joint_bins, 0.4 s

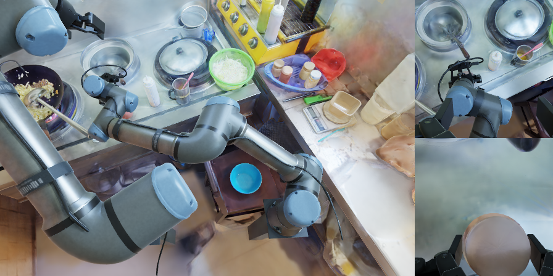R joints -24 -150 -40 -69 70 58, 566 426 45, 39 2 -92, 9 -100 1, 70. L joints -57 -73 -74 -101 74 34, 439 341 546, 46 -5 -89, -9 -100 1, 88. Camera -134 25 999, 46 -2 -89, -5 -100 -1

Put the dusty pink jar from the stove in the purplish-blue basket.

126 174 69 137 126 143 88 128 128 128 128 128 128 255
